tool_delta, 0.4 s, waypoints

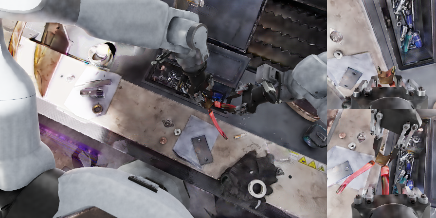R 219 684 225, -40 91 9, 21 0 98, 47. L 149 690 233, 36 88 -31, 65 0 76, 36. Camera 773, 0 96 29, 100 0 0

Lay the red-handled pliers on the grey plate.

R499499507500501499459 L500500500500500500485
